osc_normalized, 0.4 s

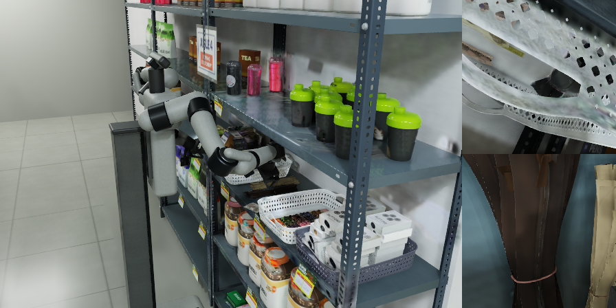R 406 -123 77, 15 39 -91, 3 91 40, 66. L 237 172 116, 78 -3 -63, -30 86 -41, 89. Camera -354 -1634 815, 35 87 -34, 93 -37 0

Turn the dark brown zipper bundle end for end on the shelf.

[0.025, 0.124, -0.223, -0.327, 0.135, -0.031, -0.57, 0.000, 0.000, 0.000, 0.000, 0.000, 0.000, -0.98]
